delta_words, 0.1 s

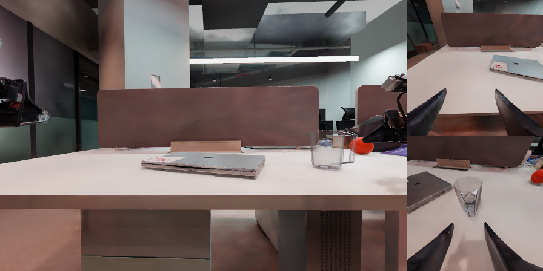R 371 20 385, -26 38 89, 96 2 27, 54. L -298 -25 290, 7 17 98, 100 0 -7, 88. Camera 105, 0 2 100, 100 1 0

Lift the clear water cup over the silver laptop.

R left 2 down 3 away 11 ccw 1 close 1
